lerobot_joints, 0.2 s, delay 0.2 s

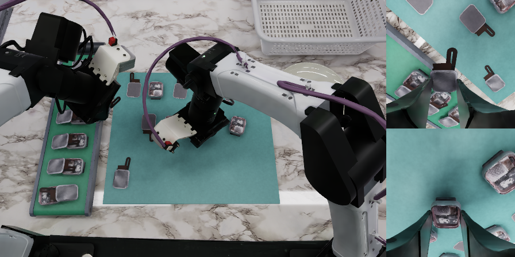R joints 42 123 95 -62 -13 -92, 298 -25 33, -17 16 -97, 71 71 -1, 38. L joints -15 86 62 -41 15 27, 308 204 109, 33 -33 -88, -70 -71 1, 34. Camera 7 3 704, 40 0 -92, 2 -100 1
{"right_j1.pos": 42.3, "right_j2.pos": 123.3, "right_j3.pos": 95.2, "right_j4.pos": -62.5, "right_j5.pos": -12.7, "right_j6.pos": -92.4, "right_grip.pos": 43, "left_j1.pos": -14.7, "left_j2.pos": 85.9, "left_j3.pos": 62.1, "left_j4.pos": -41.3, "left_j5.pos": 14.8, "left_j6.pos": 27.1, "left_grip.pos": 38}

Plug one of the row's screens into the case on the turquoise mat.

{"right_j1.pos": 42.9, "right_j2.pos": 124.1, "right_j3.pos": 94.9, "right_j4.pos": -62.3, "right_j5.pos": -13.3, "right_j6.pos": -92.2, "right_grip.pos": 31, "left_j1.pos": -14.7, "left_j2.pos": 85.9, "left_j3.pos": 62.1, "left_j4.pos": -41.3, "left_j5.pos": 14.8, "left_j6.pos": 27.1, "left_grip.pos": 26}
